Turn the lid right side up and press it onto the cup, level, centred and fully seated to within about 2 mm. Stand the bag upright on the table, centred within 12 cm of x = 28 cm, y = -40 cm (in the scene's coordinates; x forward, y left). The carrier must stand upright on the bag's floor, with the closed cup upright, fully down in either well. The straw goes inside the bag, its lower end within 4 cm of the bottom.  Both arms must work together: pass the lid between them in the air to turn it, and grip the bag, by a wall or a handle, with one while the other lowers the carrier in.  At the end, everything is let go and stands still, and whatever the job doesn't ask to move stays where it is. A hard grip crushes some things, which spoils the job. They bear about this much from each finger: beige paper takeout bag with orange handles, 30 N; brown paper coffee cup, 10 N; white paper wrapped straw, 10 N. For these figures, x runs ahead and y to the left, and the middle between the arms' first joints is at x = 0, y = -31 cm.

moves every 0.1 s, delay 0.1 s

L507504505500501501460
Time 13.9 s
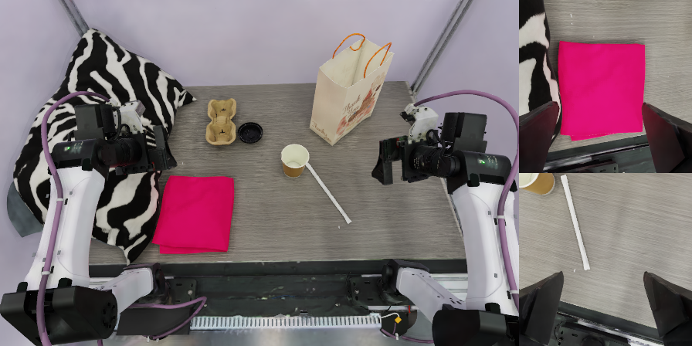C560 R576663342476573564596508527087 L431663346519577562598479496088

L514507511500503502460
L523513520499504502460
L529516528500504503487
L530518533501504503491
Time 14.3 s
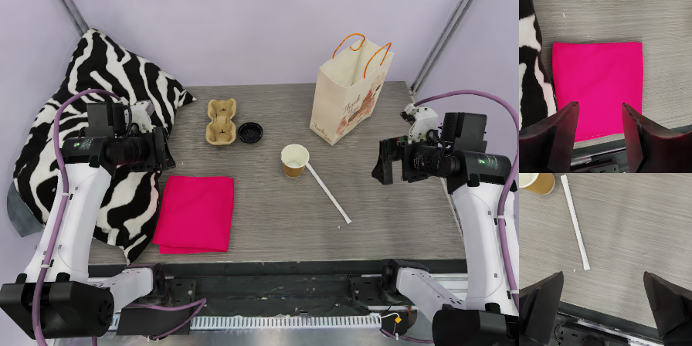C560 R576663342476573564596508527087 L436665348520578559598481492041

L522511528503502503500
L522509529503501503500
L524509531504501503500
L531511535504503503500
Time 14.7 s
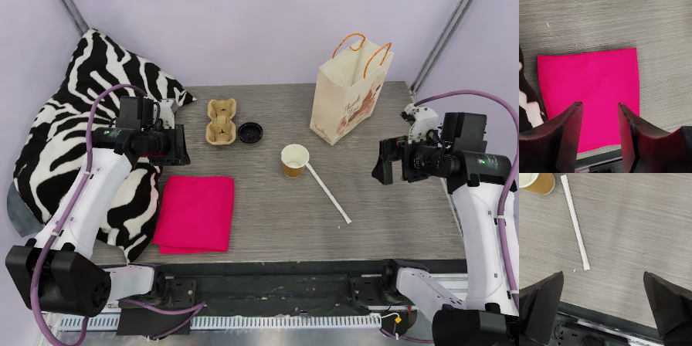C560 R576663342476573564596508527087 L444672354520581555598484487037

L526506532505503502500
L526501535506503502500
L527499536506503502500
L533502540506504502500
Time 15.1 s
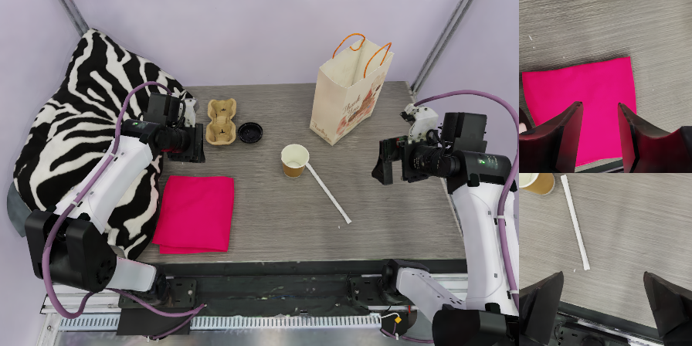C560 R576663342476573564596508527087 L452678361520583552598488482037

L529503533505503502500
L528505532505503502500
L529504533505503502500
L534504538505505502500
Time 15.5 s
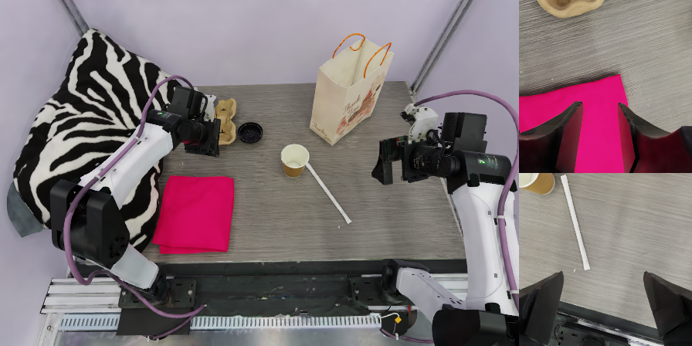C560 R576663342476573564596508527087 L461682368521584550597491476037

L530504532504504502500
L529506531504504502500
L529506531504505503500
L533506535504506503500
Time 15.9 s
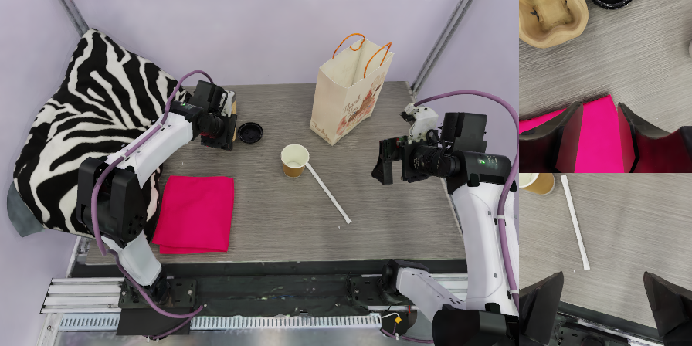C560 R576663342476573564596508527087 L470687376521585549595493471037

L529506530504505503500
L528508527503506503500
L526508525502506504500
L528507527503506504500
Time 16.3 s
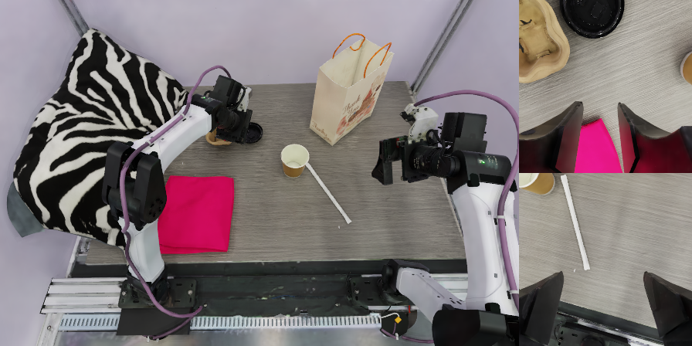C560 R576663342476573564596508527087 L479691385521585549594496466037

L525508523502505504500
L516507513500504504500
L512505510500503503500
L510502510501503503500
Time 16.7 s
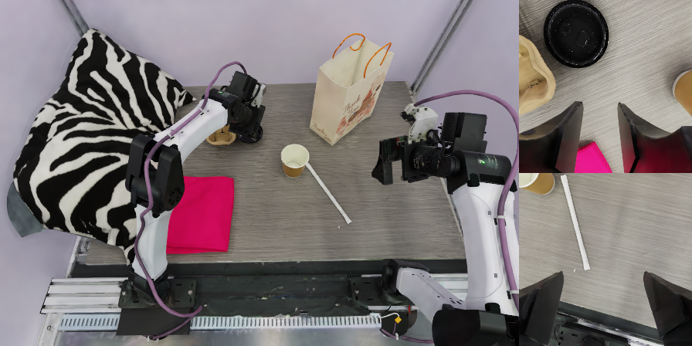C560 R576663342476573564596508527087 L487694392522585549592498462037

L510502510501503503500
L510503508501503503500
L509503506500502502500
L507503505500502502500
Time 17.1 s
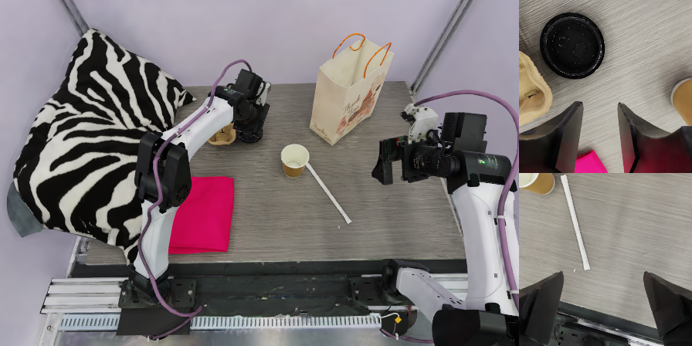C560 R576663342476573564596508527087 L490695395522585549592499461037

L507501507
L508501507
L507501505
L505501502
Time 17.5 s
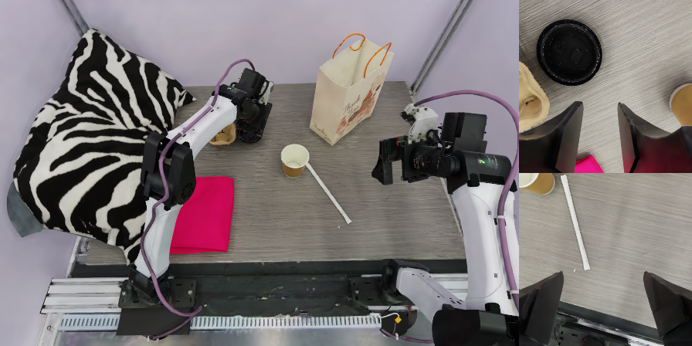C560 R576663342476573564596508527087 L491696396522585548592499460037

L502500501
L501498501
L501498502
L501498502
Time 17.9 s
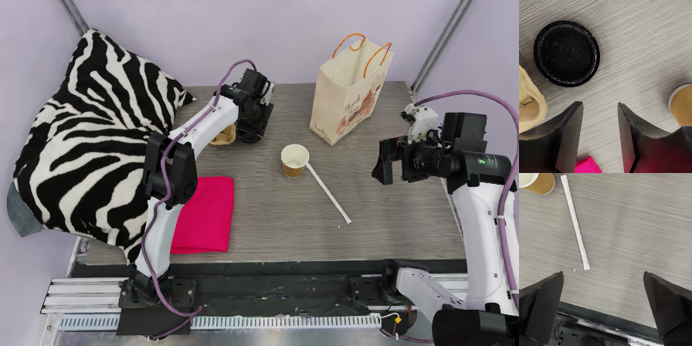C560 R576663342476573564596508527087 L492697396521585548592500460037

L501498502
hold
hold
hold
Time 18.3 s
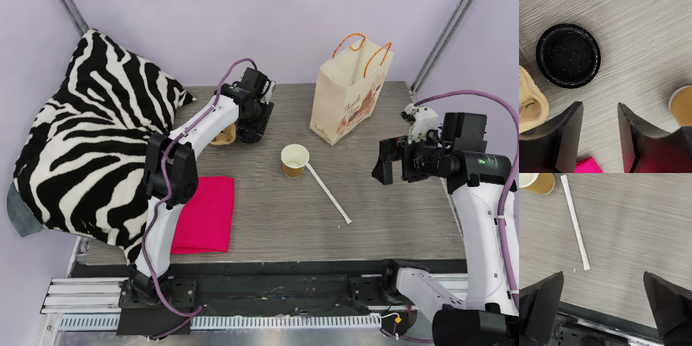C560 R576663342476573564596508527087 L492696397521585549591501459037

hold
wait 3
L502506505
L503513510
L506524519
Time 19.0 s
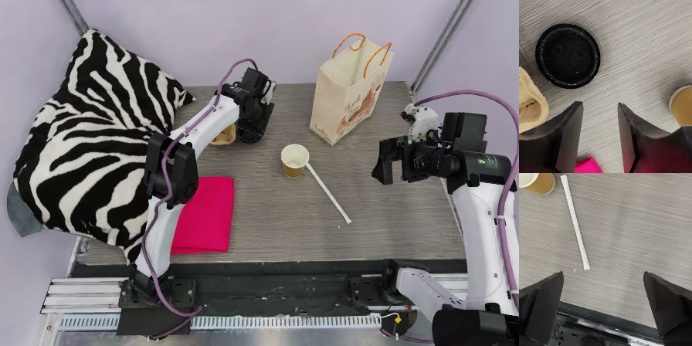C560 R576663342476573564596508527087 L493696397521585549591501459037

L507530523501500500500
L506528524
L505524521
L505515520504499498500
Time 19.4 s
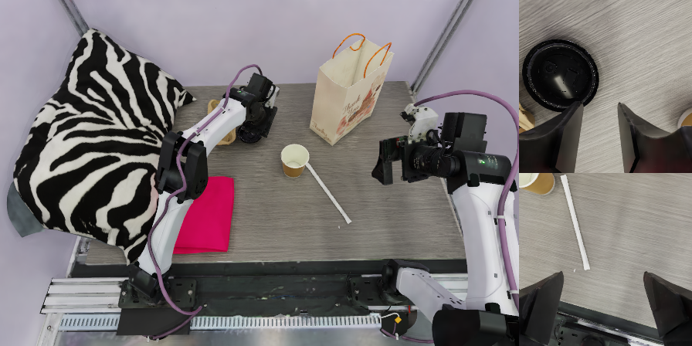C560 R576663342476573564596508527087 L495707402520586546591502458037

L504509519505499497500
L502506517504499497500
L501506515504499498500
L500506513503499498500
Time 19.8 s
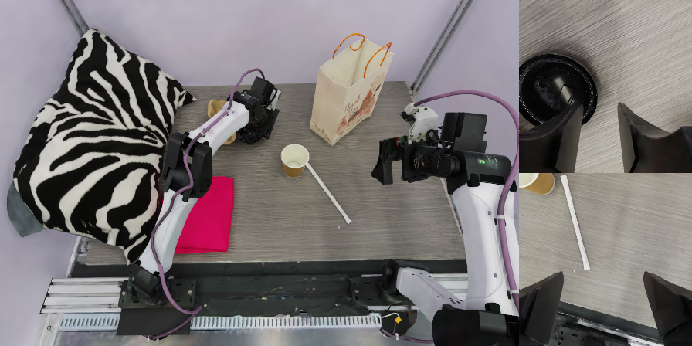C560 R576663342476573564596508527087 L496712405520586547591502458037

L499507510503499498500
L498507509503499498500
L498508508503499498500
L497511506
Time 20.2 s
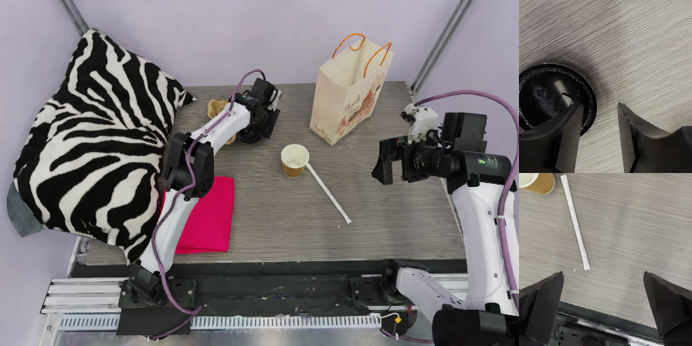C560 R576663342476573564596508527087 L497713406521585549591502458037

L495511504
L495509504
L495508504500499499494
L495508503500499500494
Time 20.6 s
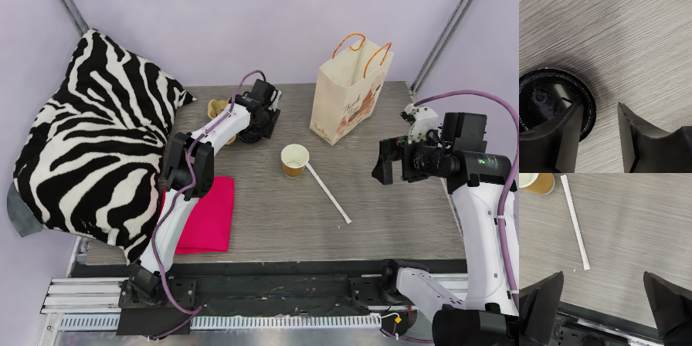C560 R576663342476573564596508527087 L498714407522584550591501458036

L495508502500499500488
L495507502500499500488
L495506502500499500488
L495504502500499500488
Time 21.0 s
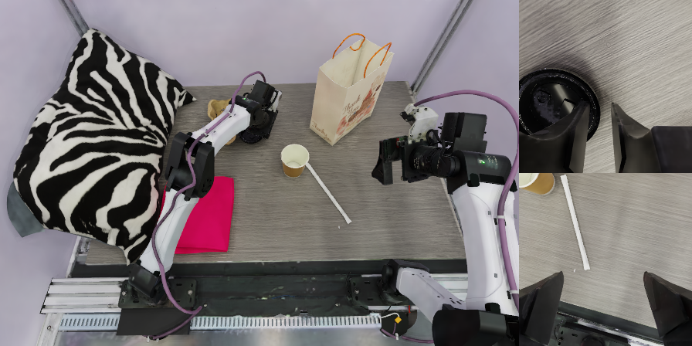C560 R576663342476573564596508527087 L497715407521584550591502458022

L497501502500499499489
L499500501500499500491
L501500499500500500493
L501500498499500500494
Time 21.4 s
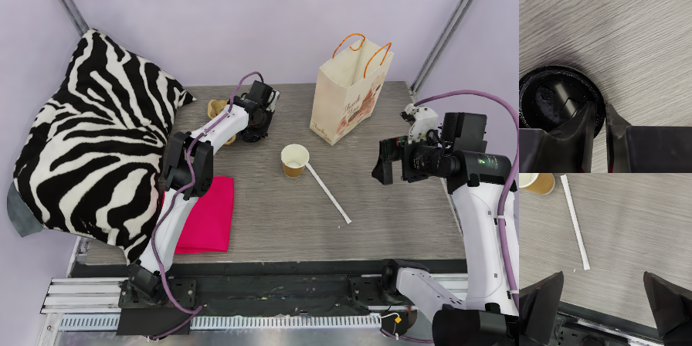C560 R576663342476573564596508527087 L496716408521584550591502459011

L501500498499500500495
L501500498499500500495
L501500498499500500504
L501500498
L501500498
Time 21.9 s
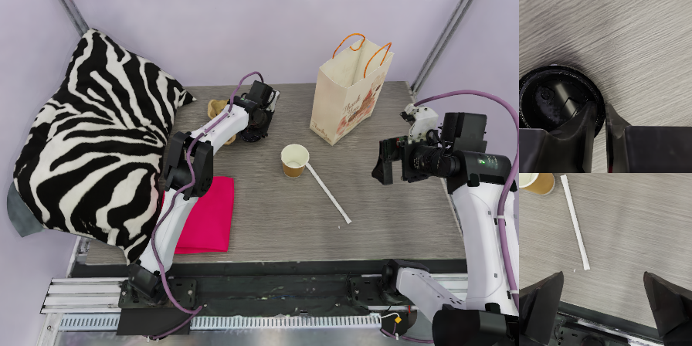C560 R576663342476573564596508527087 L496716408521584550591502459010

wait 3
L501495497
L502489495
L505476492
L508463489501500499500
L517450489506500496500
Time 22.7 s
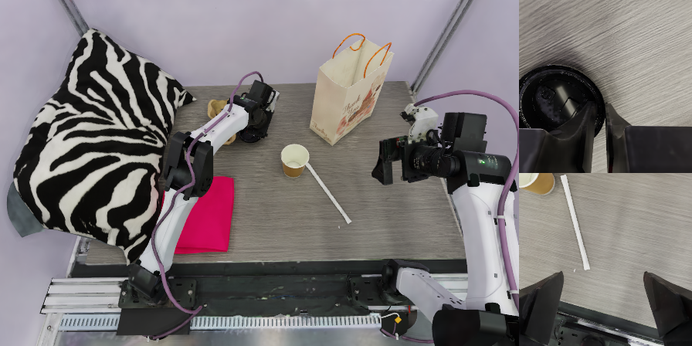C560 R576663342476573564596508527087 L495715407520585548591502459010

L524440492511500493500
L522438496512500492500
L525433501518500488500
L527434505521500485500
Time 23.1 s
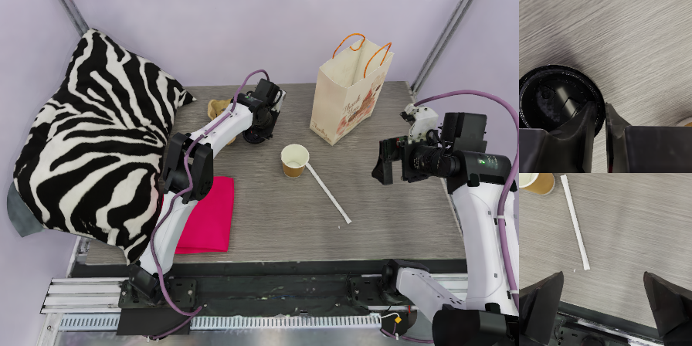C560 R576663342476573564596508527087 L501708402522584549590501457010

L524445505520499486500
L529438505523500483500
L531433503525500481500
L526436502523500482500
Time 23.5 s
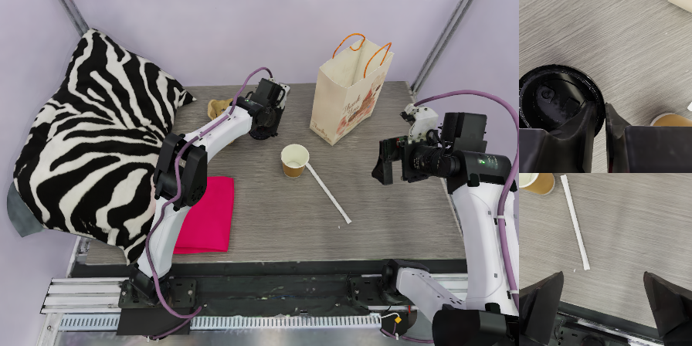C560 R576663342476573564596508527087 L506700400529576558590499456010

L527428500524500480500
L527424499526500478500
L521432497523500480500
R494499499500500502500 L520429492523500479500
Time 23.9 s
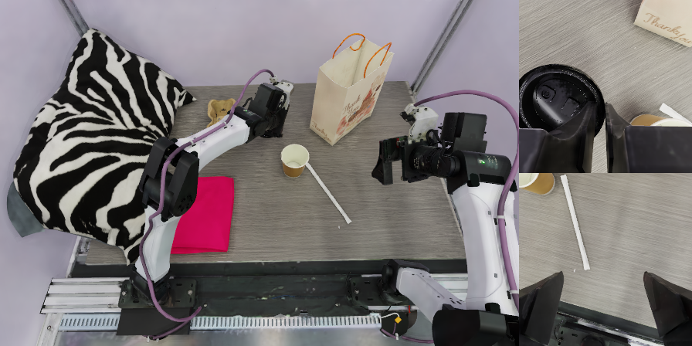C560 R576663342476573564596508527087 L511691396539563567588495454010

R487498499500500505500 L519426489524501478500
R485498498500500505500 L515432488522500479500
R473496497499501510500 L514429484522501478500
R463494496499502514500 L512427482523501477500
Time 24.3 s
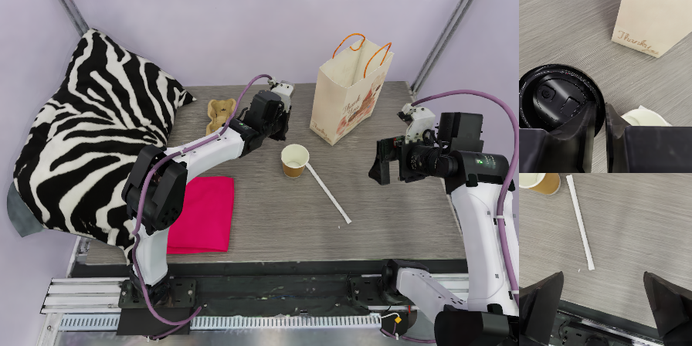C560 R574663342473573563595511528087 L515682391547549573586491451010

R459493496500503515500 L508432480522501478500
R456492497500505517500 L506432477521501477500
R456490500501506518500 L504431477521501477500
R454488501501507520500 L501432473521501476500
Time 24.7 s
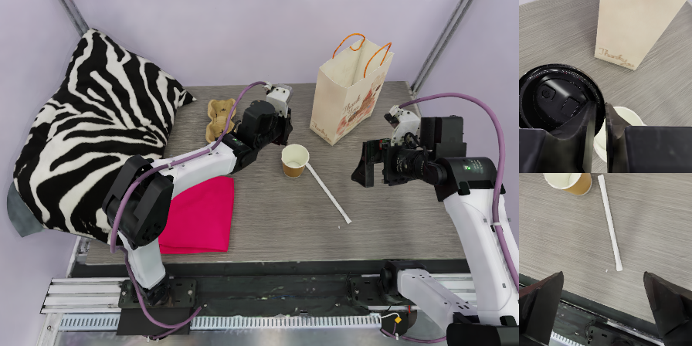C560 R561662339464571560593524529087 L517673383554533577584486447010

R468490504501507515500 L501440481517501480500
R471488507500506516500 L498440478517501479500
R471487509499506516500 L495440474518501478500
R467488509498505517500 L491445466517502478500
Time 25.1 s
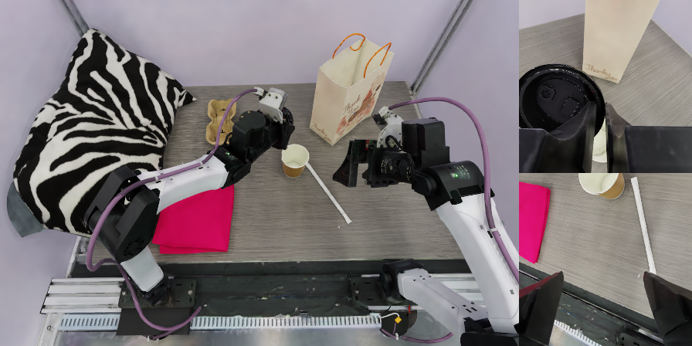C560 R550661338455567560589538525087 L517664377559517579581482444010

R467489510496502517500 L489442462518503477500
R472490513494502517500 L487437462519503475500
R475489515492501517500 L484439461519503475500
R474485514492499518500 L481443459518503475500
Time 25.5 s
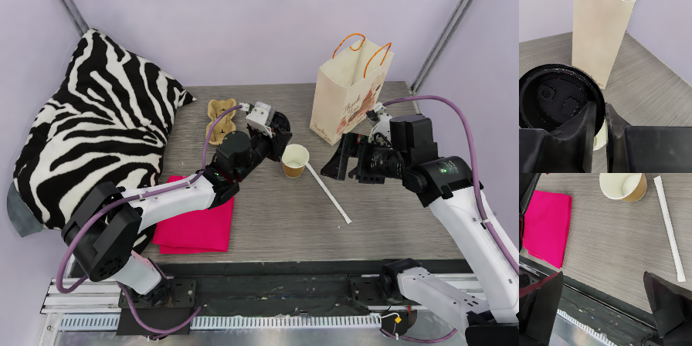C560 R542660339449565556584550519087 L514658366562501578576477439010

R474479514493497518500 L479445458518503475500
R474474515495496519500 L476448456517503475500
R480475512498497515500 L481454468514502479500
R481477512497497515500 L479456467514503479500
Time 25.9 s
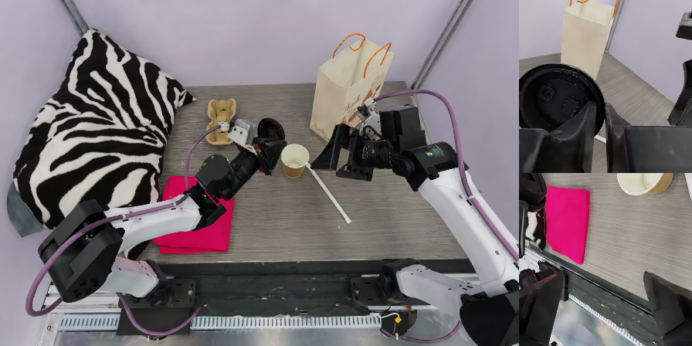C560 R536661342440565547577562513087 L509651355564483575570473434010

R481477512496497516500 L476458465513503479500
R479476515495497517500 L472464459513503479500
R475475517492497520500 L473464461512503480500
R472473517490496523500 L475463466512503480500
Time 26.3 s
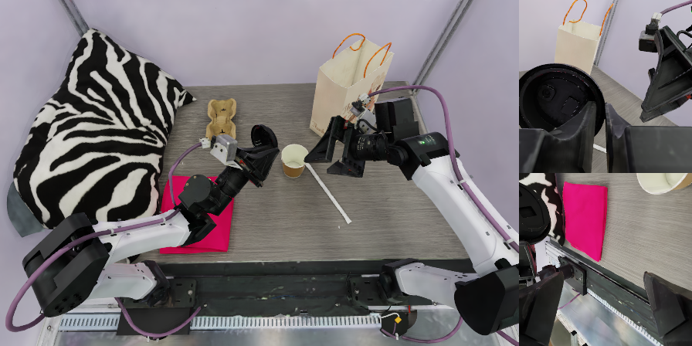C560 R531659344433562541570571507087 L504646346563470572565470430010

R470471519488495525500 L481470478509502485500
R469470518488495526500 L486476485507501488500
R469469518487495526500 L491480490505501491500
R469468517487495526500 L492484491504501493500
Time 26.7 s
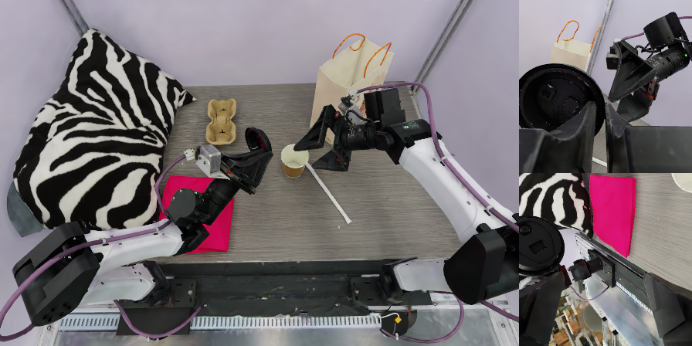C560 R523657349421554530555583496087 L501641341560460569562469428010

R469467516488494526500 L493487492504501494500
R471468514490494525500 L493487492503501494500
R476469510492494521500 L494488493503501495500
R479470507495494519500 L496491495502501496500
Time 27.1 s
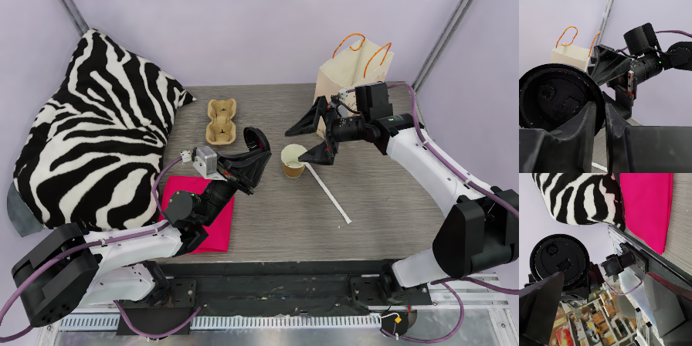C560 R516655354412542522538590481087 L500639340559457568560468427010

R481473504496494516500 L498495498
R484475504497495514500
R485478503497495513500 L502503500
R487481503498495511500 L502504501
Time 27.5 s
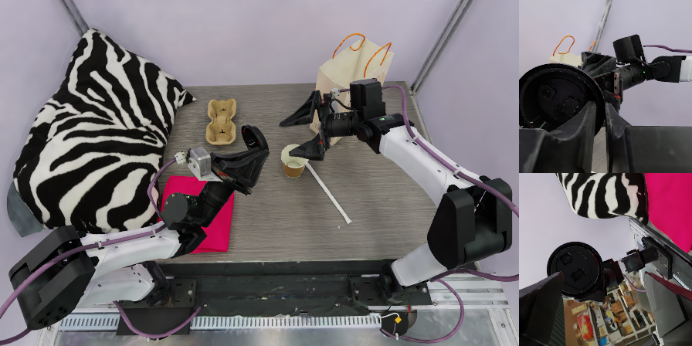C560 R511651357407532518527593475087 L499636339558453567559467426010

R488483502498495511500 L501504501
R488485502497495510500 L501504501
R490486500498495509500 L501504501
R493489498499496507500 L501503501
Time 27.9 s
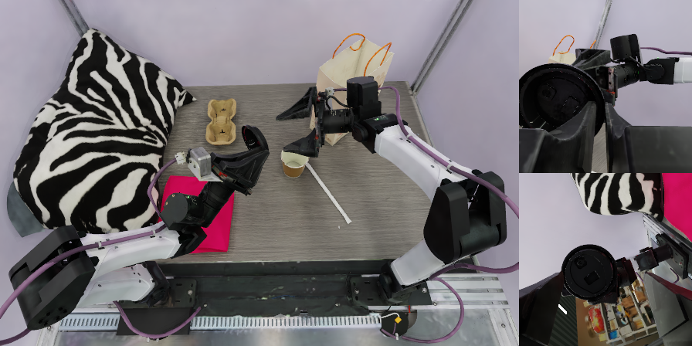C560 R508649359405526516520594471087 L499636338558453567559467426010

R495491497501496505500 L501503501
R497493496502496504500 L501503501
R497495495501496503500 L501503501
R497496495501496502500 L501503501
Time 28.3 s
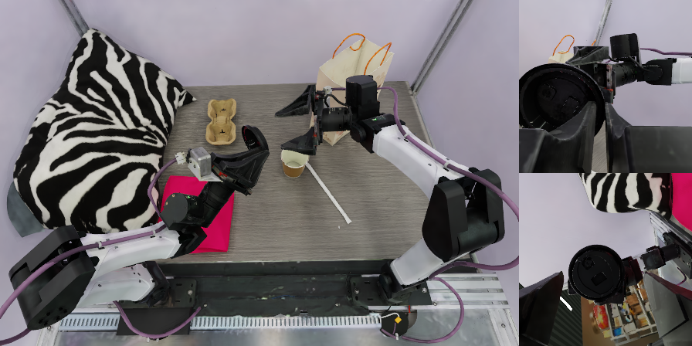C560 R507647359404523515517594470087 L499637339558453567559467426010

R498498496501497502500 L501502500
R498499497
hold
hold
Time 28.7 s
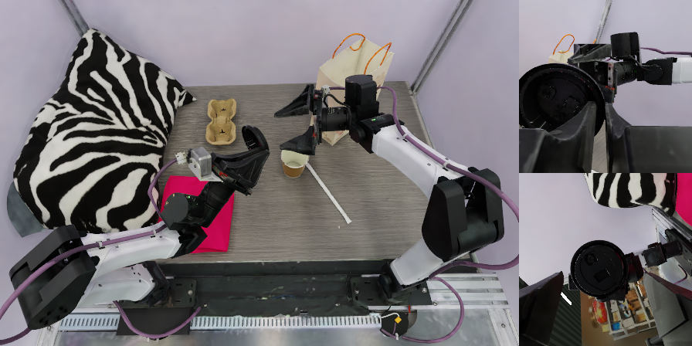C560 R507646358403520512516595472087 L499637339558454567559467426010

hold
R500502500
hold
hold
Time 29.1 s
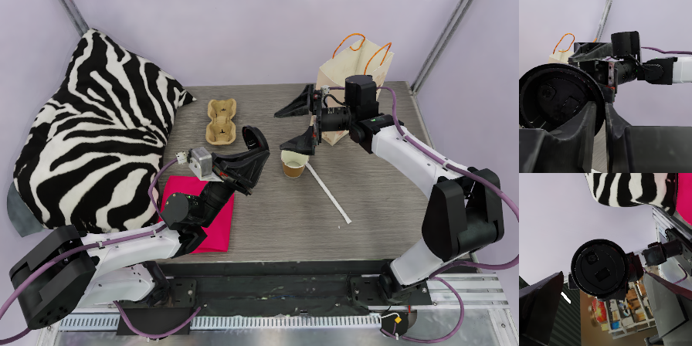C560 R506646358403520512516595472087 L499637339558454567559467426010

hold
R495499497
R490498494
R483495489
R481492489
R482489491502503500500
R487486494503504500500
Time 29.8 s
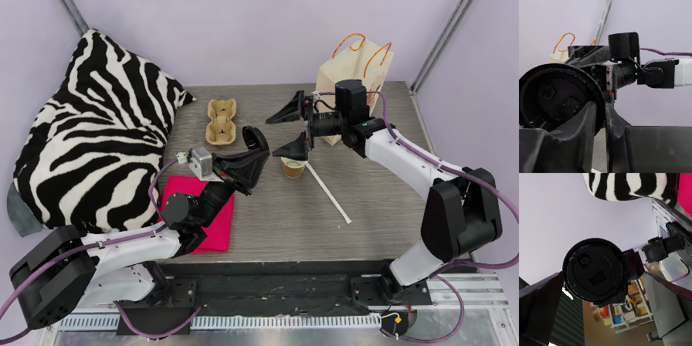C560 R501647353403521508518594469087 L499637339558454567559467426010

R491485496504505500500
R493485496504505501500
R494485496504505501500
R495486496504504501500
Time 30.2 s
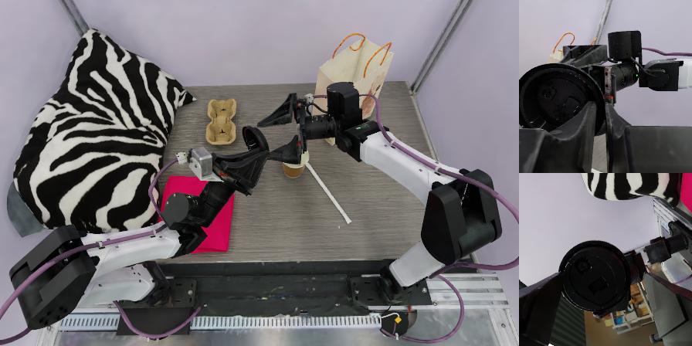C560 R497647351403522508518593468087 L499637339558454567559467426010

R496486497504504501500
R495486496505503501500
R494486494505503501500
R495486494505502501500
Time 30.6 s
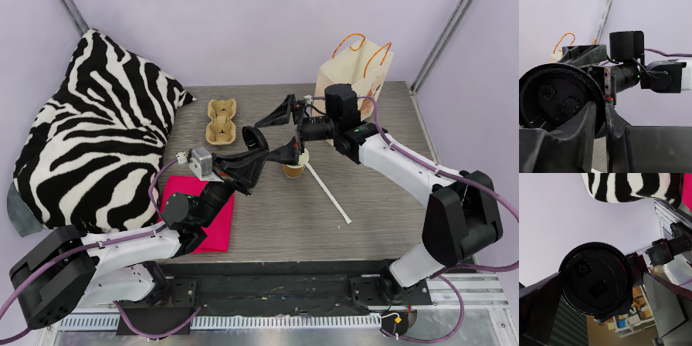C560 R495647351403522510518593467087 L499637339558454567559467426010

R496486494505501501500
R497486494505501502495
R497486494505500502495
R497486494505500502491
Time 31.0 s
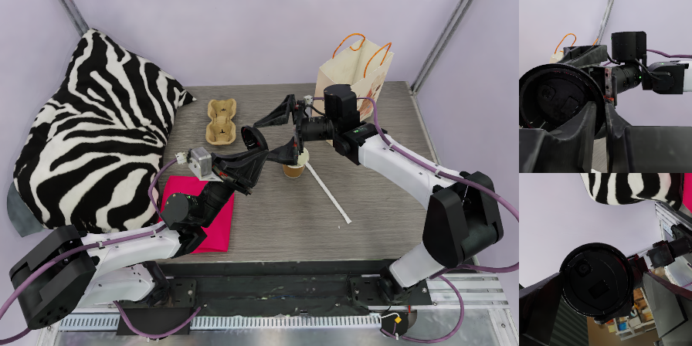C560 R495647351403522511518593467085 L498637339558454568559467427010

R497487493505500501491
R498488493505500501491
R498490493504499501491
R498494493503497501491
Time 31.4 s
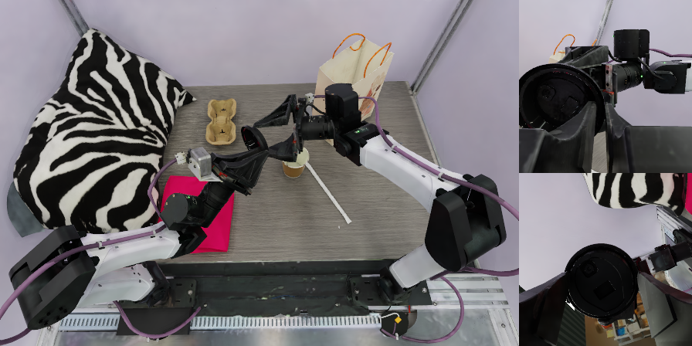C560 R495644351404522515516594469073 L499637338558453567559467426010

R498497494501497501491 L501503502
R498499494501496501491 L501503503
R498499494501496500491 L501503503
R498499494501497500491 L501505503
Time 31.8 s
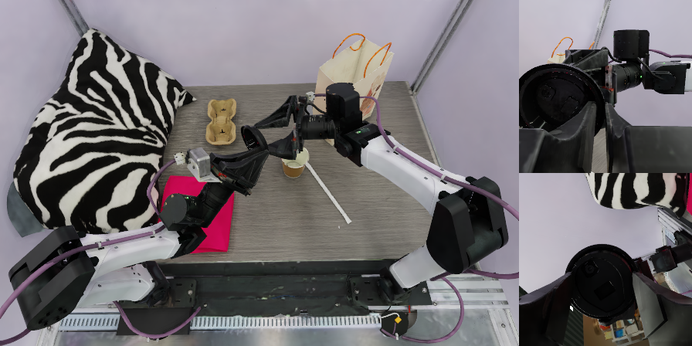C560 R495643351404521516516594470062 L498636338558452566558468425010

R499499495500497501491 L502506503
R499499495500497501491 L502506503
R499499496500497501491 L503508503497499502500
R499499496500497501491 L503509504497500502500
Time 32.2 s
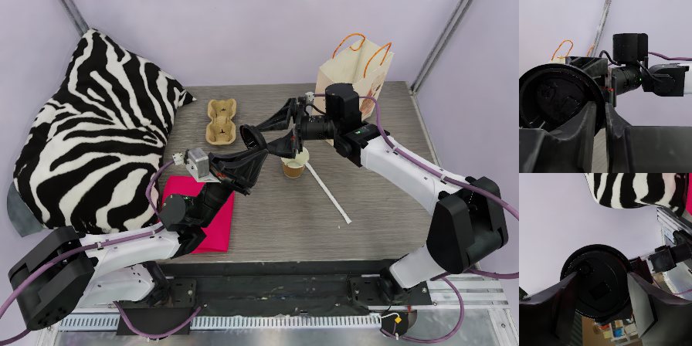C560 R494644351404522515516594471051 L498635338557451565558468425010

R500498496500497501491 L503509504497500502500
R500498497500498501491 L504510504496500503500
R500499498500498501491 L504512504496500503500
R500499498499498500491 L504511504496500503500
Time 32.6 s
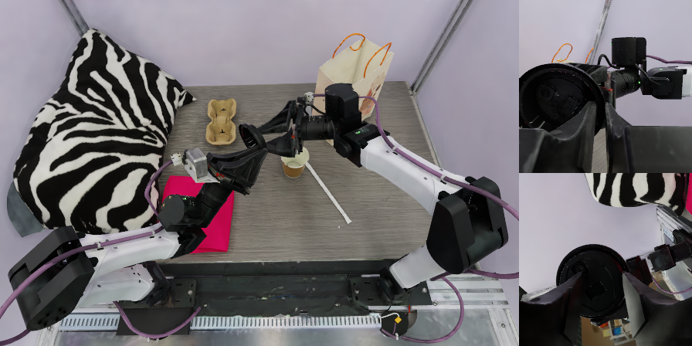C560 R494644350403521514517594471041 L498634338557449565558469425010

R500498498500499501491 L504511504496500503500
R500498499500499500491 L504512504496500503500
R500498499500499501491 L505513504496500504500
R500498500500499501491 L505513505495500504500
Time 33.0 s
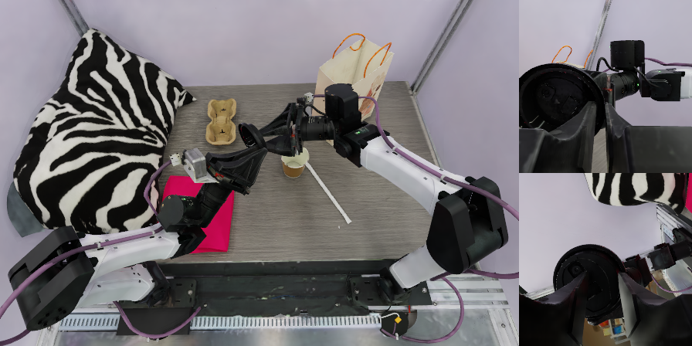C560 R494644350403521514517594471032 L497633337556448564558469425010

R500498500500499501491 L504513504495500504500
R500498500500500500491 L505515505495500505500
R500498501500500500491 L506516505495500505500
R500498501500500500491 L506517506495500505500
